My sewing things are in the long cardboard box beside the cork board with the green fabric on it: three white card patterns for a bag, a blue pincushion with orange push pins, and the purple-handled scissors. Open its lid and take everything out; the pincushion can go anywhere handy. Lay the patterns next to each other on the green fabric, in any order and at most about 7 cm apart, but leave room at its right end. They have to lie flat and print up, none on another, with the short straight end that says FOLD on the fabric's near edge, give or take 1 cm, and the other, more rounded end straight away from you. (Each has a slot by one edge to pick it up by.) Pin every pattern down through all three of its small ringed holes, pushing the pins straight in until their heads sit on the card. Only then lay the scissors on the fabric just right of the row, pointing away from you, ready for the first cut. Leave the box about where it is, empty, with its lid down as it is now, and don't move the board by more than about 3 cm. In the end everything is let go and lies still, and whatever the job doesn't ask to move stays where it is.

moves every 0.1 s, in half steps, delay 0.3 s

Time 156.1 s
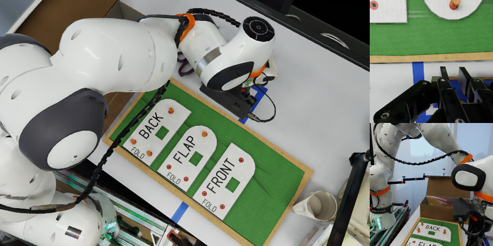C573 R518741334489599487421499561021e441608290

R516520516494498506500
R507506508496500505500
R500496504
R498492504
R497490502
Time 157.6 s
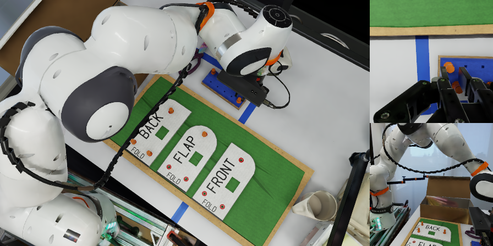C573 R528748343487598484420499560021e449620302

hold
R502508499
R503516501
R503520501
R503524501
R504524502
R506524503
R506522503
R507520505
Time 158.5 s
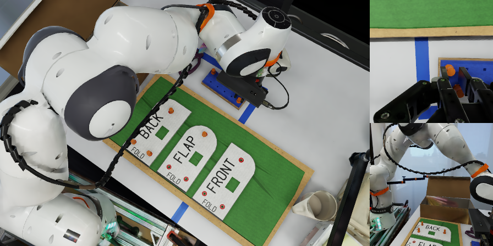C573 R527750342486597482420500560021e449621303

R507514505
R507510505
R507506505
R507504505
R507504505
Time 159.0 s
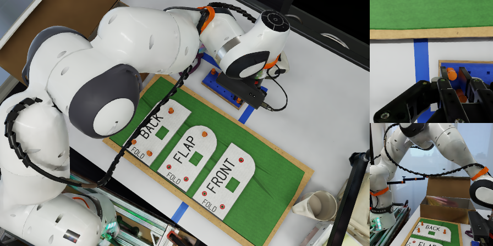C573 R527753342486597482421500561021e450623304

R507504505
R505504504
R501504502
hold
hold
hold
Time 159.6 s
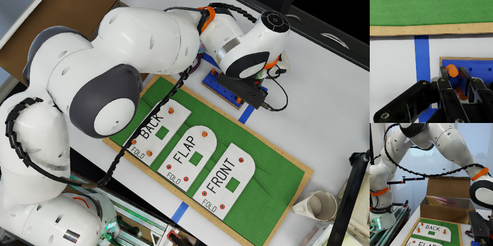C573 R528754343487598483421500561021e450623304

hold
hold
hold
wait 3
R500498500500500500479
R500498500500500500479
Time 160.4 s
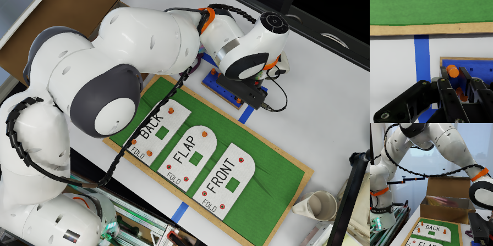C573 R528755343487598483421500561021e450623304

R496482498500500500482
R493466495500500500489
R486440487500500500489
R479416480500500500489
R445418444
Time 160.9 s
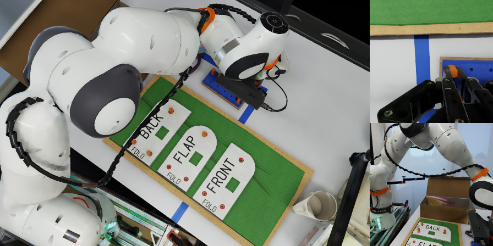C573 R528754343487598483421500561012e450622304

R411428412
R373452381
R354472364
R344482359
R338486357
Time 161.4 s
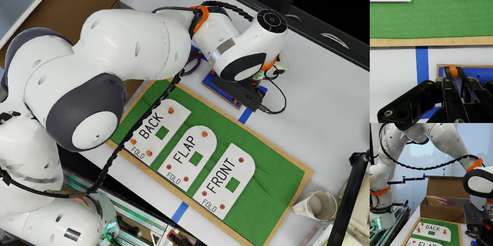C573 R523744337487598485420499560012e445614296

R338484360
R338484364
R347482375506502499490
R356484384509504500490
R388502412509504500490
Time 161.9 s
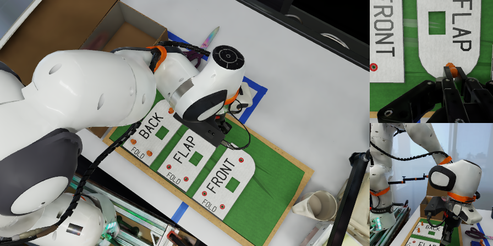C573 R498743311487597480420501560012e435600274

R420520435510504497490
R453534462507504496490
R477544476502504496490
R496540484
R506534485496504498490
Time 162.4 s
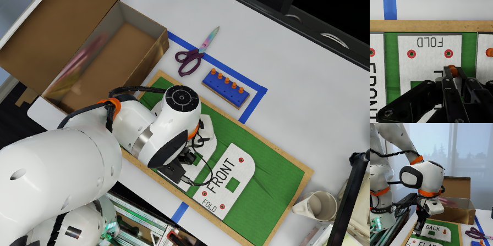C573 R475745293486598483419499559012e427595248

R512522489495504498490
R514514492495504498490
R513506495
R512502498
R513500499
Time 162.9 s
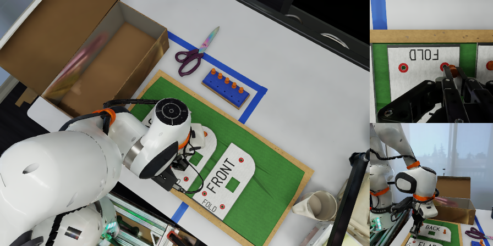C573 R471751291487598484419499559012e428595250

R513500499
R512500500
R512500500
R507500501
hold
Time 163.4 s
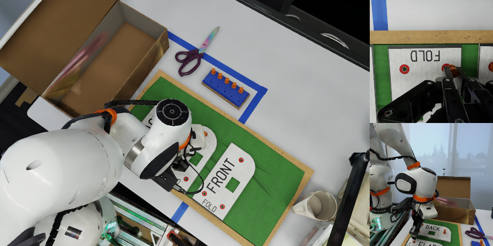C573 R472752290487598484420499560012e429595251

hold
hold
hold
hold
hold
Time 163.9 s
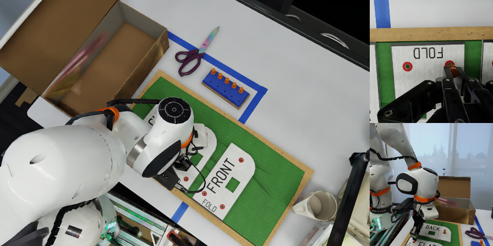C573 R473752291488598483420500560012e429595252

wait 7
R500504500
R499508498
R499514498
R499518498
R499524498
R500530500
R503534501
R504536500
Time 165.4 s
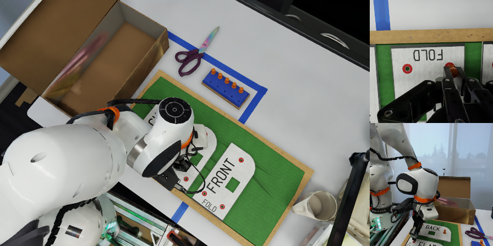C573 R473752290487598482421500561012e430595253

R505530497
R506524494
R506518494
R506514494
R506514494
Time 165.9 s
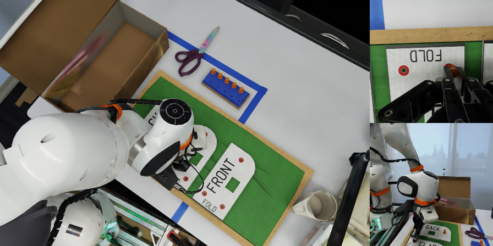C573 R472755291486598483421500562012e431595258

R504512495
R504512495
R504512495
R501506497502498499514
R500500500501500497510
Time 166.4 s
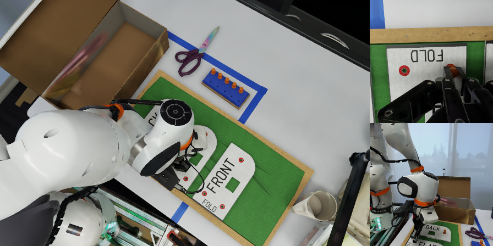C573 R472756291486598483421500561012e432596259

R496482498501500497510
R491462496
R501436513
R507414533
R534418580
